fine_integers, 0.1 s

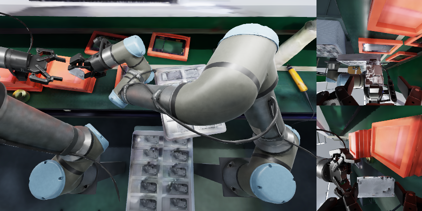R 420 365 182, -9 90 -43, 3 -43 -90, 73. L 418 409 203, 7 -87 -50, 100 8 0, 88. Camera 64 5 751, 34 1 -94, 1 -100 0
41987,36456,18154,-20147,-909,665,7346,41785,40899,20254,15047,16313,-8751,8760

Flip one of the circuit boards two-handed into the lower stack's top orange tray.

41901,36481,18077,-20147,-917,677,6294,41843,40060,19619,15048,16309,-8751,8760
